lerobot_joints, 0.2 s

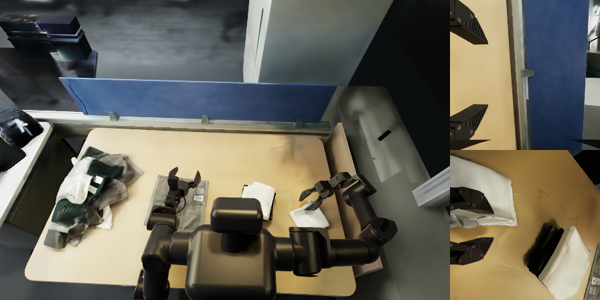R joints -17 -72 30 -74 -16 -35 91, 334 -393 51, -23 48 -85, 90 43 0, 48. L joints 22 11 7 -132 11 31 -8, 484 228 126, 95 -16 -27, -16 -99 0, 108. Camera -183 27 1282, 57 1 -82, 3 -100 1
{"right_j1.pos": -16.6, "right_j2.pos": -71.7, "right_j3.pos": 29.7, "right_j4.pos": -74.1, "right_j5.pos": -15.6, "right_j6.pos": -34.6, "right_j7.pos": 91.4, "right_grip.pos": 44, "left_j1.pos": 21.9, "left_j2.pos": 10.9, "left_j3.pos": 7.1, "left_j4.pos": -132.5, "left_j5.pos": 10.7, "left_j6.pos": 30.7, "left_j7.pos": -7.9, "left_grip.pos": 100}

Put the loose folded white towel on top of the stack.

{"right_j1.pos": -17.0, "right_j2.pos": -70.5, "right_j3.pos": 30.0, "right_j4.pos": -72.8, "right_j5.pos": -14.6, "right_j6.pos": -35.4, "right_j7.pos": 91.3, "right_grip.pos": 43, "left_j1.pos": 21.9, "left_j2.pos": 10.9, "left_j3.pos": 7.1, "left_j4.pos": -132.5, "left_j5.pos": 10.7, "left_j6.pos": 30.7, "left_j7.pos": -7.9, "left_grip.pos": 100}
